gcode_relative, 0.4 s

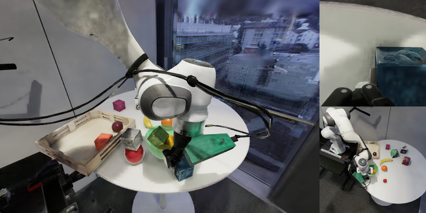R 520 -249 30, -2 1 -100, -94 34 2, 57. Camera 260 -417 429, 60 64 -48, 72 -69 -1

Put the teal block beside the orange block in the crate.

G91 G1 X1.1 Y-1.2 Z11.2 A-0.2 B0.0 C-0.1 S5.0
